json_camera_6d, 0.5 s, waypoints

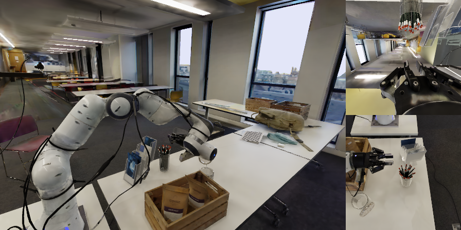R -10 132 1091, -62 -19 76, -78 16 -60, 31. Camera 720, 2 -96 -27
{"arm": {"position": [-0.010, 0.132, 1.091], "rotation": [0.003, 0.968, 0.250, -0.784, 0.157, -0.600], "gripper": 0.031}}

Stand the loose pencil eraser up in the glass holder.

{"done": true}
